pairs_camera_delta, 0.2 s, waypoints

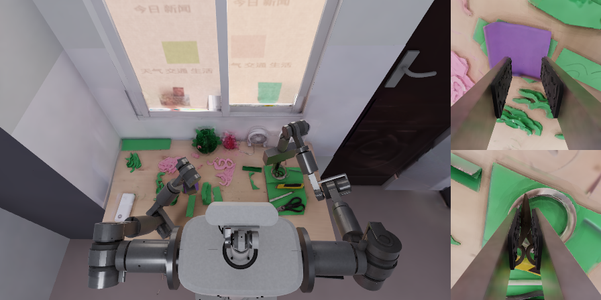R 279 94 1380, 0 56 83, 94 -27 18, 10. L -188 173 1313, -4 36 93, 33 88 -33, 28. Camera 1276, -3 -55 -84

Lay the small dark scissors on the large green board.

R: position x=+96 y=-9 z=-9 rotation rx=+0.3 ry=+2.0 rz=+1.4 grip=-10 | L: position x=-4 y=+0 z=+1 rotation rx=-0.1 ry=+0.0 rz=-0.1 grip=+1
